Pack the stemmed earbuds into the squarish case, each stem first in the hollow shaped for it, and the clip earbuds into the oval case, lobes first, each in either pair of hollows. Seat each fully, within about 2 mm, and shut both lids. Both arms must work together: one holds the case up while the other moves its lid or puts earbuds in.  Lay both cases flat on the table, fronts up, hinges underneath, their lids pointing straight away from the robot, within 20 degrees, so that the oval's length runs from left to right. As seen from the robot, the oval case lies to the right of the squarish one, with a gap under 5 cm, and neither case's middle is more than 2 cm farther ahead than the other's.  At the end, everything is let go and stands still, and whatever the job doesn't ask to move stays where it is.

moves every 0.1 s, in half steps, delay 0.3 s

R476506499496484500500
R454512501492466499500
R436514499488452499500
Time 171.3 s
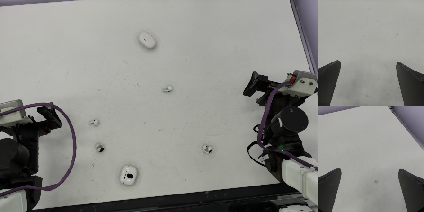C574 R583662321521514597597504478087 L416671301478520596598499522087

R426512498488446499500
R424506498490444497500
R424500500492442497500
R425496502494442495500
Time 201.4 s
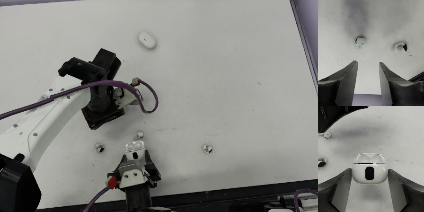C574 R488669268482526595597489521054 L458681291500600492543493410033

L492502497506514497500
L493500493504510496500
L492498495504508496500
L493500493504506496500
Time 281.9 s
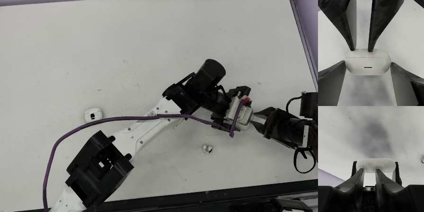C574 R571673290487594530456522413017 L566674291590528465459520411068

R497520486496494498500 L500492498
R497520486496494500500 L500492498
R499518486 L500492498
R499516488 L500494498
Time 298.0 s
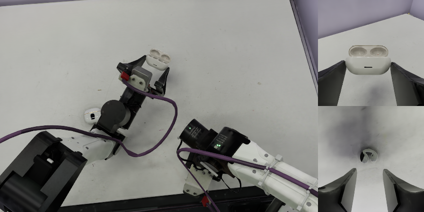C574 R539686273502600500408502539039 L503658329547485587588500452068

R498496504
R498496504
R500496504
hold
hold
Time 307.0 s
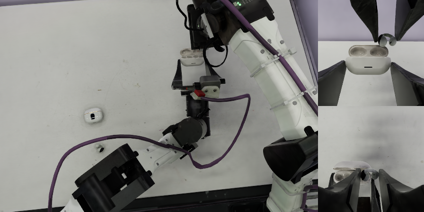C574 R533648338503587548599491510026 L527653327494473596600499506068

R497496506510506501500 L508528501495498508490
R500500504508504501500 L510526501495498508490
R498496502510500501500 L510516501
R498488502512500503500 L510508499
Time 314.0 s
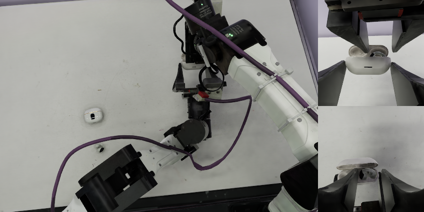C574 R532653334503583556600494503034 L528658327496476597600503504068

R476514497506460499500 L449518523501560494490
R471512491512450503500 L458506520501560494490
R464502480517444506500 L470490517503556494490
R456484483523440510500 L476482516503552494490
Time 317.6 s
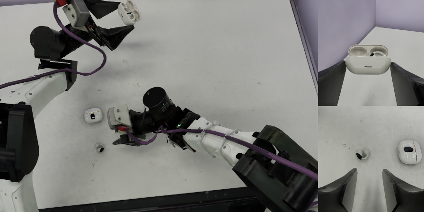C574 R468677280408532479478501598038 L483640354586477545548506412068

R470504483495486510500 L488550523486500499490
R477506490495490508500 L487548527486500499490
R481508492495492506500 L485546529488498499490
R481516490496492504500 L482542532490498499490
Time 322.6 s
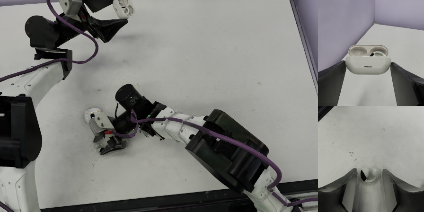C574 R456689273419525446445503584038 L479642360588479543544502410068

R504502498
R502502496
R502504496
R502504496
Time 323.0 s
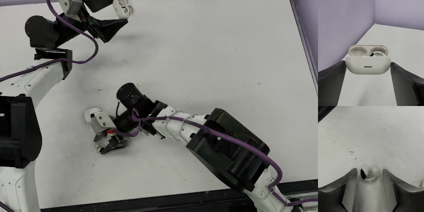C574 R457688273420524445444502583038 L479642360588479543544502410068

hold
hold
R502506500
R504512504
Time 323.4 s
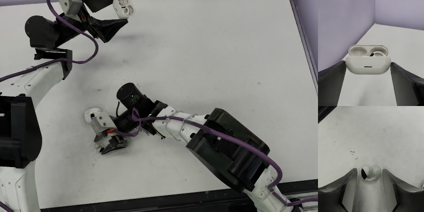C574 R457689273420524445444502583038 L479642360588479543544502410068

R504510504500500498495
R504510504500500498495
R502504504500500500492
R500500504502500500492
R500500504500500500492
R500500504500500500492
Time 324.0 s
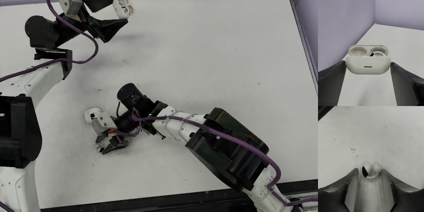C574 R458690273420524445444503583033 L479642360588479543544502410068

R500500504500502500492
R500500504500502500495
R498500502500500500495
R500486500500500498506 L505506494
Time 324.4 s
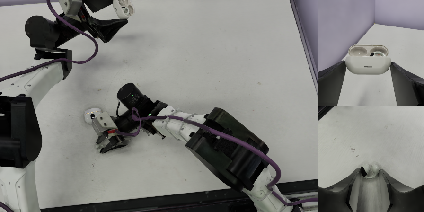C574 R458690273420524445444503583027 L479642360588479543544502410068

R502472498 L509508487502502500490
R520460502501502492500 L521520476500504500490
R537448508505504488500 L528526465500506500490
R561436516510508485500 L536524462502508502490
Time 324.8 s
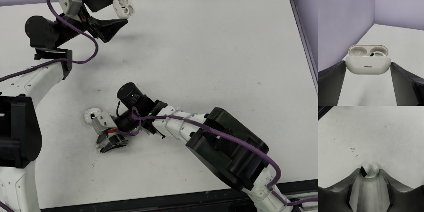C574 R458690273420525445444504583027 L479643360588479543544502410068

R574426526516510484500 L540516460504508500490
R584430527518510482500 L538508464504508500490
R567458513514506483500 L525500474504506500490
R569472509510506479500 L521502476504504500490
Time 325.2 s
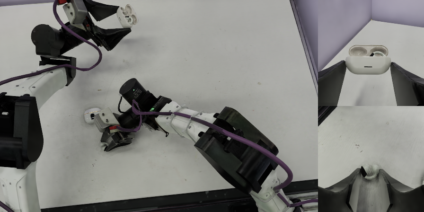C574 R463685275421529446445506583027 L481648356589480541542500409068

R573476512510508477500 L523506474504506500490
R584462521515510475500 L529512469502506500490
R566452521516508484500 L527508475502506500490
R566446527520508486500 L531510473502506502490
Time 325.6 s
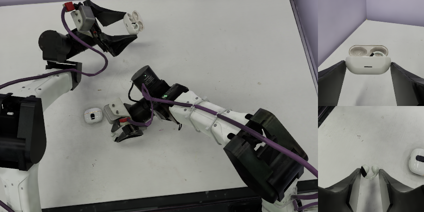C574 R472678279421536450449505586027 L485650353590480539540501408068

R566448527520506484500 L529510473502506500490
R577448532520508480500 L531514469502506500490
R564452527518506484500 L527510475502506500490
R565450529518508484500 L531512473500506500490
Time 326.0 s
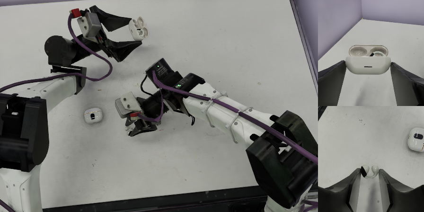C574 R482674284422545456453506588027 L489652349591480536538502407068

R569452527516506482500 L531514473500506500490
R579448533516508480500 L536522468500508500490
R564454527516506484500 L529516475500506500490
R567452527516506482500 L533518473500506500490
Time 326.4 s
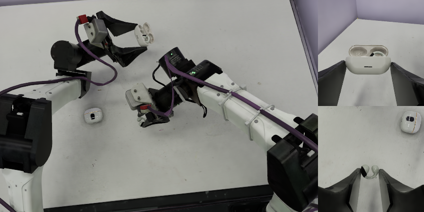C574 R492669290424553462458504590027 L493654346592480533534502406068

R570454525516506480500 L537524472498508502490
R579452535516508478500 L544532466498508502490
R564458523514506481500 L537528474498508500490
R569460527514508479500 L541530470496508500490
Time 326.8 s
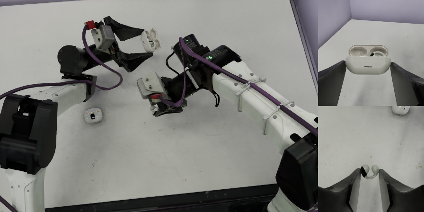C574 R499665296426559468462502592027 L497655342593480530532503405068

R569458527514508477500 L543536470496508500490
R578454538515510475500 L550546467492510501490
R563462529512508481500 L541546474492508501490
R569470531510508479500 L547552473490510501490
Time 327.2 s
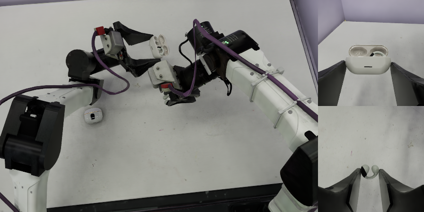C574 R508661303430566475467501594027 L503656338594479526527505404068

R569482531507508475500 L553558475488510501490
R576478542509510473500 L563564473486512501490
R561490533505508476500 L555562478486510501490
R565500533503510474500 L562548480488512499490
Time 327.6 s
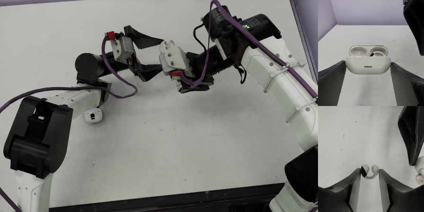C574 R518654311434573484472496596027 L510656333596478520521506403068

R562502537501510474500 L568536485488512497490
R564498545503512474500 L572530489490514497490
R559498549505512476500 L566532489488512497490
R554502540504510478500 L553538492486510499490
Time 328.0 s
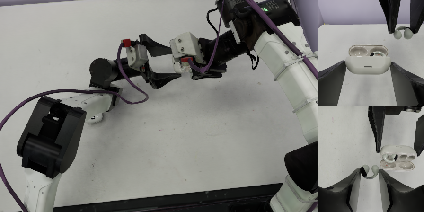C574 R525652318438578491477493597027 L519659329597478514515505401068

R541504530504508480500 L536540498484506500490
R534504524502506484500 L528540505484504502490
R527504515501504486500 L519542506484502502490
R519510506499504488500 L515544506484502502490
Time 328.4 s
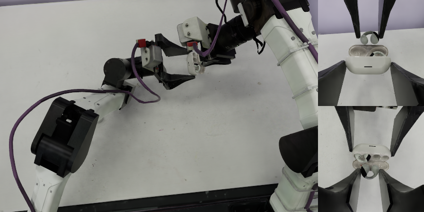C574 R532651328444583498483491598027 L529657327597475505507507401068

R512518497497502490500 L512550503483500504490
R509522495497502492500 L510552503483500504490
R505528494497502492500 L510550503483500504490
R505532492497502492500 L510550503483500504490
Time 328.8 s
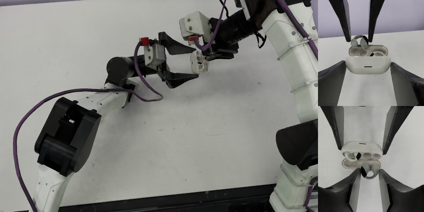C574 R534651331446584500484490598027 L530656327596474504507508401068

R503534494497500492500 L508544503485500504490
R504524496499502494500 L506528505490498503490
R504514496501502494500 L501506506
R505512494499502494500 L499492506
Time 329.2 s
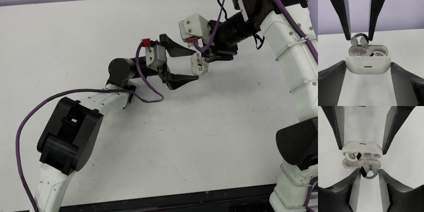C574 R534654331447585499484491598027 L531660327597475505506504400068

R505508492499502494500 L500490504
R505506492499502494500 L500492502
R507506493499502494500 L498492500
R507506493499502494500 L498494500
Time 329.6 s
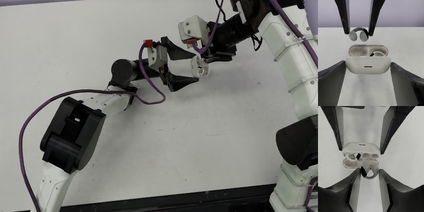C574 R534655331447585499484491598027 L531663327597477507507500400068

R505502494 L498494498
R500496496 L498496498
R498492498 L500496498
R496490498 L498496498
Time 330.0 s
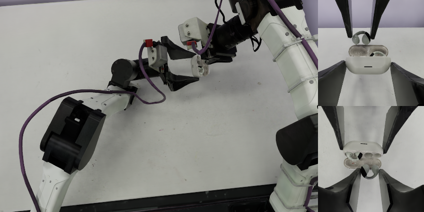C574 R535657331449586499484492598027 L531663327597477507507500400068

R496490496 L498496498
R496490496 L498496498
R498490498 L500496498
R498492498 L500496498
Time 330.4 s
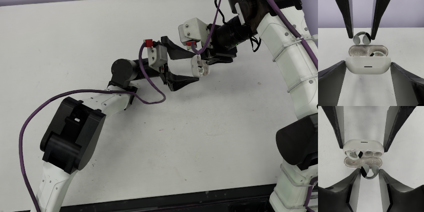C574 R536657331450587499485493599027 L531663327597477507507500400068

R500494500 L500496498
L498496500
L498496500
hold
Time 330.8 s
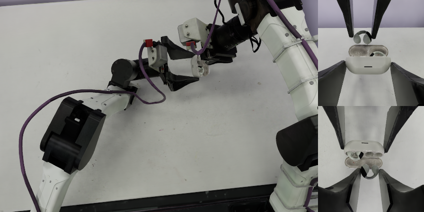C574 R535656331450586499485492599027 L531663327597477507507500400068

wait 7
R494508503500498502500
R489514507498496502500
R485520508498494502500
R483526510498494502500 L500496498
R483528512496494502500 L500496498
R481534510496494502500 L500496498
R479536510496494502500 L500496498
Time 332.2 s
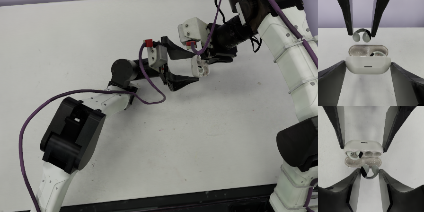C574 R535656331449586500485491598027 L531663327597477507507500400068

R477534506496494502500 L500496500
R475536505496496502500 L500496500
R481536506
R485536506
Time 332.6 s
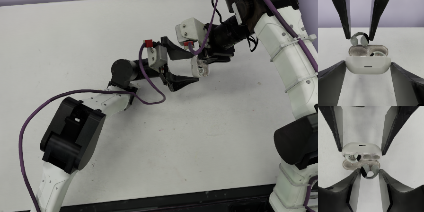C574 R534657331450586499484492598027 L531663327597477507507500400068

R491536505494498501500
R492536503494498501500
R494536501492498501500
R494536501492498501500
